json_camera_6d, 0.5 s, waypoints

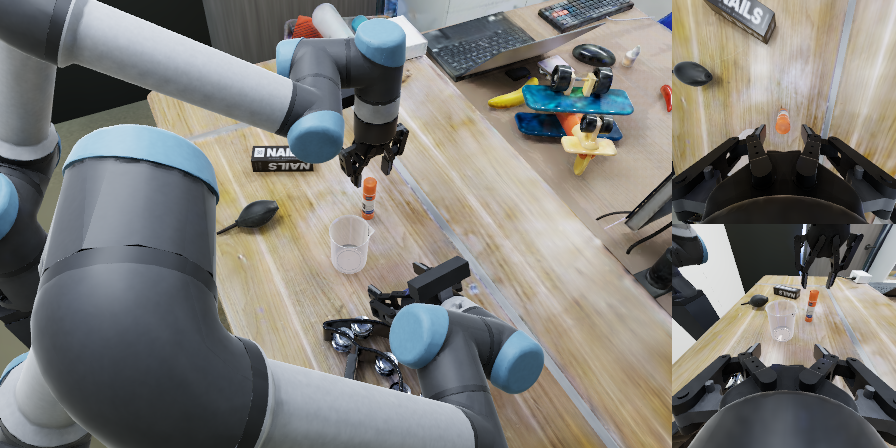R 101 95 910, -44 -28 85, 86 -39 32, 85. L 67 -96 1012, 0 61 79, 87 -40 31, 56. Camera 866, 0 -61 -79
{"right": {"position": [0.101, 0.095, 0.910], "rotation": [-0.247, -0.874, -0.418, 0.863, -0.395, 0.316], "gripper": 0.085}, "left": {"position": [0.067, -0.096, 1.012], "rotation": [-0.501, -0.683, 0.532, 0.865, -0.396, 0.308], "gripper": 0.056}}

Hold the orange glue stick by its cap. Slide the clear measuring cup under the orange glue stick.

{"right": {"position": [0.032, 0.043, 0.986], "rotation": [-0.246, -0.874, -0.419, 0.863, -0.394, 0.316], "gripper": 0.085}, "left": {"position": [0.067, -0.081, 1.028], "rotation": [-0.499, -0.684, 0.532, 0.867, -0.394, 0.307], "gripper": 0.056}}
